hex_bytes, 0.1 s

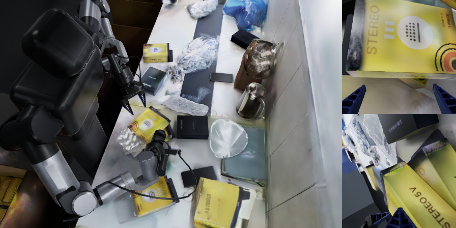R -56 1028 572, 17 50 85, -33 84 -43, 0. L -170 1037 710, 40 70 -59, -64 -25 -73, 88. Camera 1159, 0 84 55, 100 0 0

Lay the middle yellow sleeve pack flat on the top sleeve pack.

7F88017FE7F87FA806FFF8058288077ED82180621F
